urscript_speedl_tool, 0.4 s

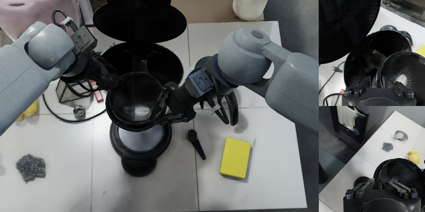R -14 935 308, -55 83 -14, -56 -23 80, 15. L -98 942 423, 39 89 26, 58 -2 -81, 29. Camera 1244, 0 94 35, 100 0 0

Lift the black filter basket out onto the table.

speedl(in_tool([0.004, 0.015, -0.007, 0.01, 0.01, 0.00]), a=5) # right
rq_move(255) # right
speedl(in_tool([0.007, 0.001, -0.012, 0.00, 0.00, 0.00]), a=5) # left
rq_move(172) # left
